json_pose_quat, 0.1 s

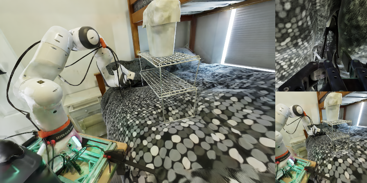R 751 -89 73, 74 -4 -67, 58 54 60, 26. Camera -233 -559 484, 82 37 -44, 35 -93 -14
{"arm": {"position": [0.751, -0.089, 0.073], "rotation": [0.365, 0.444, 0.800, 0.175], "gripper": 0.026}}

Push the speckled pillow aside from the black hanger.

{"arm": {"position": [0.750, -0.091, 0.076], "rotation": [0.368, 0.448, 0.796, 0.174], "gripper": 0.025}}
